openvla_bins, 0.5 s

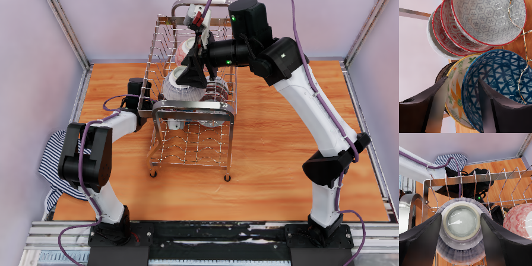R -41 -151 702, -93 3 36, 17 -85 50, 50. L -64 -111 1025, 85 -15 51, -11 89 44, 42. Camera 962, -3 -51 -86

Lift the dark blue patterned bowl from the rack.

128 128 128 128 128 128 30 128 129 128 128 128 128 0
